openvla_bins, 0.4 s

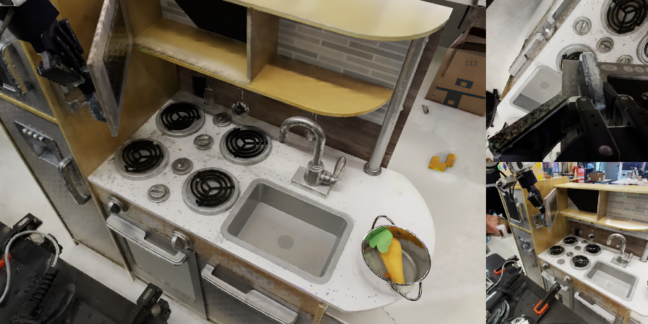R -256 -129 666, 32 59 74, -18 -73 66, 19. Camera 832, 0 -65 -76

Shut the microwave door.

168 124 131 129 110 101 1
